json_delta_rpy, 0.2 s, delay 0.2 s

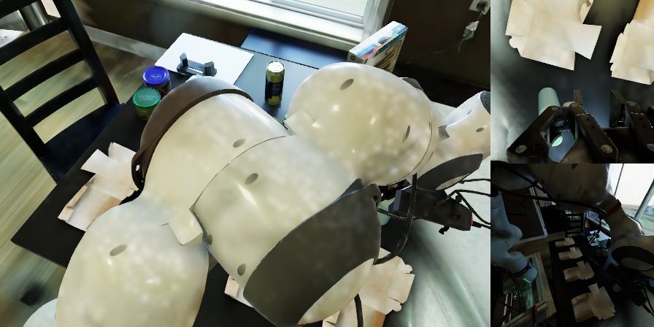R 483 -362 201, 3 22 -97, -7 97 22, 42. Camera 0 -175 955, 56 14 -81, 24 -97 0

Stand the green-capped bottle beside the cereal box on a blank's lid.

{"arm": {"position": {"x": 38.0, "y": -16.9, "z": -12.4}, "rotation": {"roll": -4.4, "pitch": -0.6, "yaw": 17.9}, "grip": 0.50}}
